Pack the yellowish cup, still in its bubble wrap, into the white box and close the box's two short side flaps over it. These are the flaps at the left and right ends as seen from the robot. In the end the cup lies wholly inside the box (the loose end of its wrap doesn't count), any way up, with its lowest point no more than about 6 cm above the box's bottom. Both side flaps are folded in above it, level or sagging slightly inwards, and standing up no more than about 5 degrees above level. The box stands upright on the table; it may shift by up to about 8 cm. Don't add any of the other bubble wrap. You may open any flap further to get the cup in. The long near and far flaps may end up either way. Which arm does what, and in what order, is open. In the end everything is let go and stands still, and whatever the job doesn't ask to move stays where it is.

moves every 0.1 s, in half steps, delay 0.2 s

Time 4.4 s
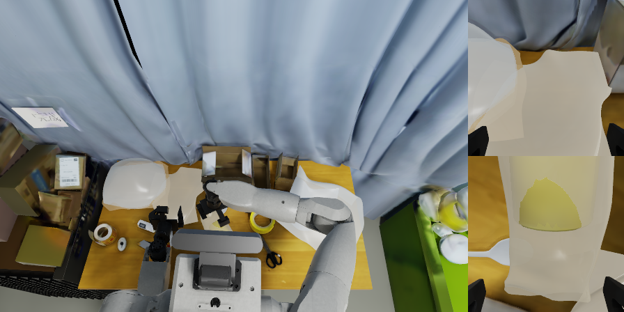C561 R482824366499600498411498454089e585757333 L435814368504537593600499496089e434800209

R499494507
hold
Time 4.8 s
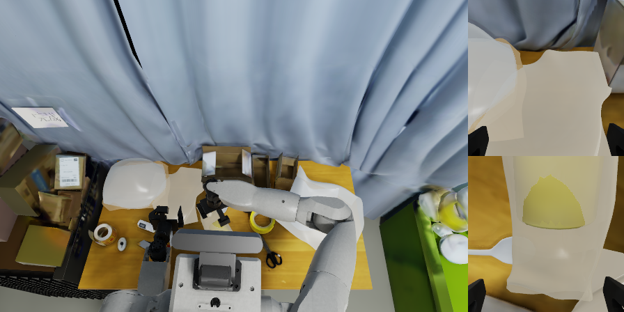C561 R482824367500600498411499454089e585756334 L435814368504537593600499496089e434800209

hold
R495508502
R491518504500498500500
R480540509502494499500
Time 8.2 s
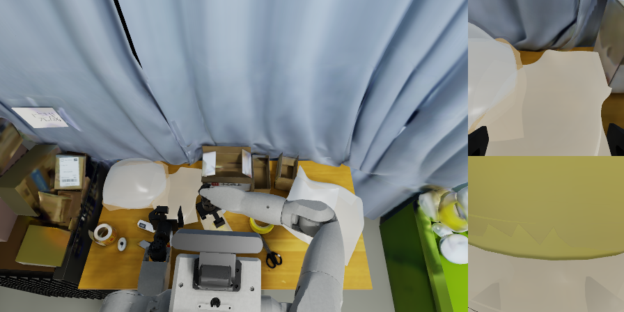C561 R476844371501600499413500450061e574763333 L435814368504537593600499496089e434800209

R528424459
R535414451
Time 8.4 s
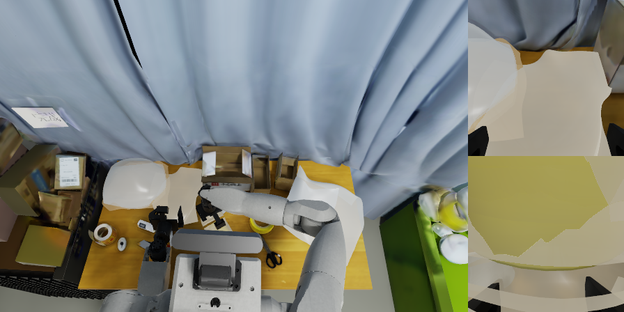C561 R478841368501600499414501449061e577762333 L435814368504537593600499496089e434800209

R543420439
R548430435
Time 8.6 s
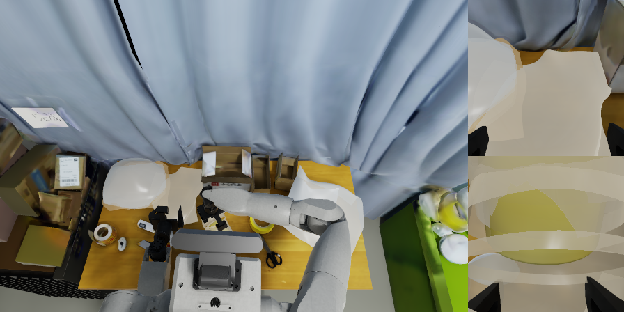C561 R480833363501600499414500450061e582759333 L435814368504537593600499496089e434800209

R552448426
R555462418
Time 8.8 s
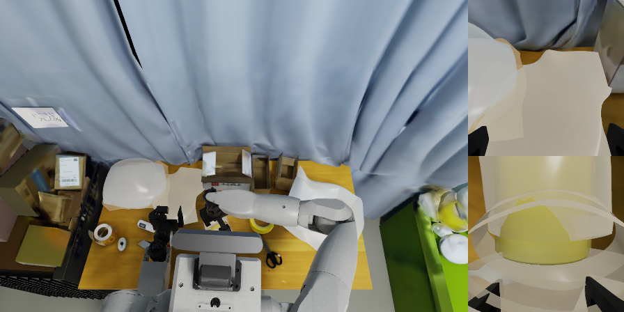C561 R482827358500600499414500449061e586757332 L435814368504537593600499496089e434800209

R552480424e561504460
R549494432e553512457
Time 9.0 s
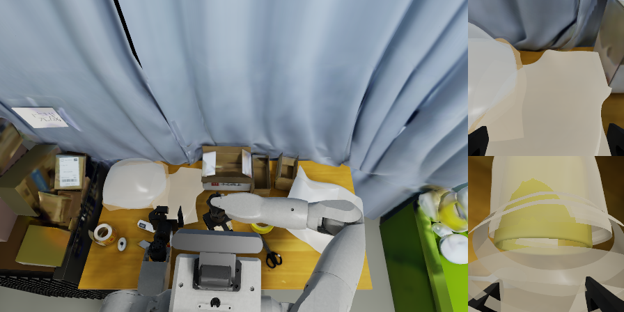C561 R488820349500600500414500450061e594754330 L435814368504537593600499496089e434800209

R533504450
R523500472
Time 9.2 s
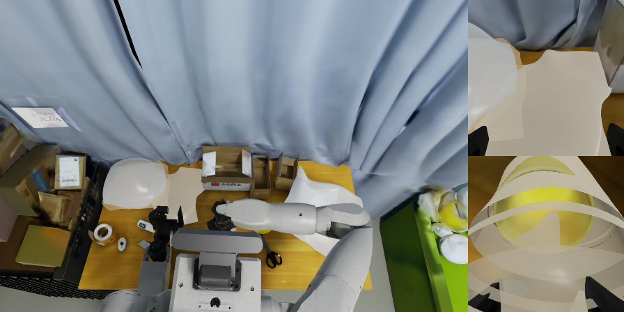C561 R491818343500600500414500449061e598754327 L435814368504537593600499496089e434800209

R511498491
R506500499
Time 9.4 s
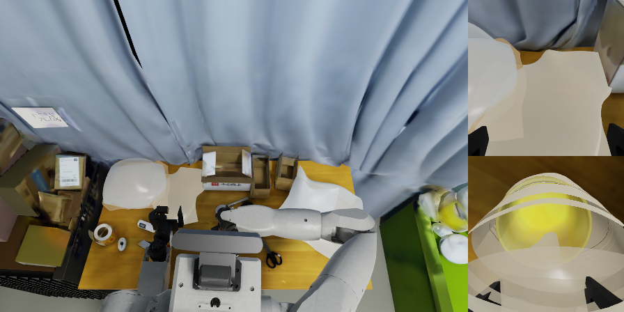C561 R496819336500600498414499450061e603755323 L435814368504537593600499496089e434800209

R503500503
R503500503
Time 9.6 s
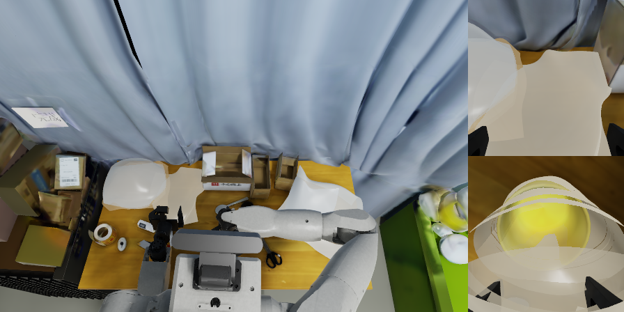C561 R496819336500600498414499450061e603755323 L435814368504537593600499496089e434800209

R503500503
R503500503
R503500503
R503500503
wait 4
R500498500500502500490e502498499
R499494498495512504490e506494499
R497484497487522510490e514488496
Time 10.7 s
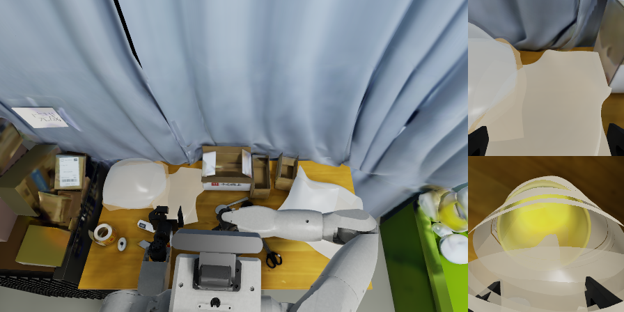C561 R496819336500600499413499450061e604755323 L435814368504537593600499496089e434800209

R494474496481534515490e522482495
R486460502479546521490e526476495
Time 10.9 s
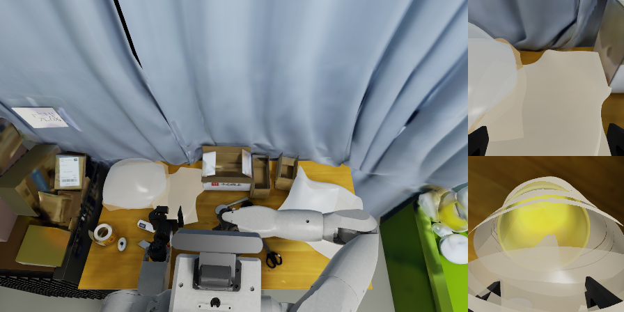C561 R496818336499600497411497454061e604755322 L435814368504537593600499496089e434800209

R483448510476554524490e530470493
R479434521475560527490e536464493
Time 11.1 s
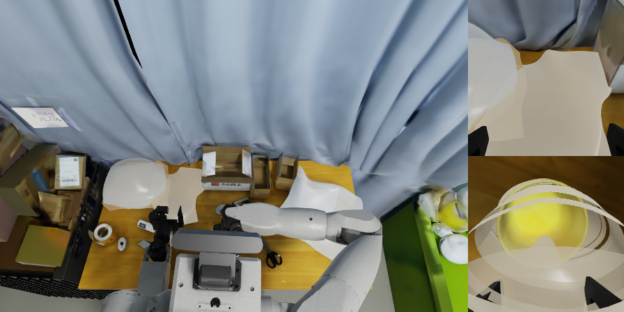C561 R496816335493599490406490468061e607753322 L435814368504537593600499496089e434800209

R480424533475566527490e539462489
R483416549476572529490e540460486
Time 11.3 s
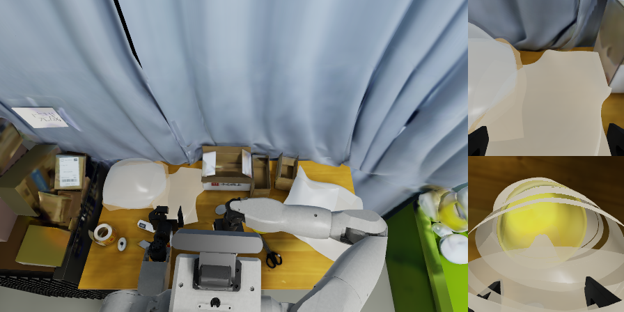C561 R494811336482597484403480489061e610750321 L435814368504537593600499496089e434800209

R488410562476576529490e543458483
R498406573477578526490e542456481
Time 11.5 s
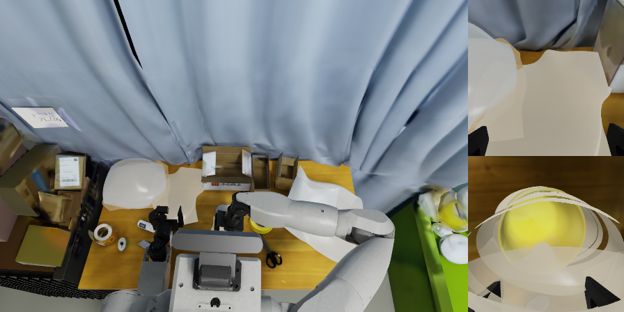C561 R492804339469593481405471515061e613747320 L435814368504537593600499496089e434800209

R507402584479578522490e541456479
R517404587483576521490e539458478
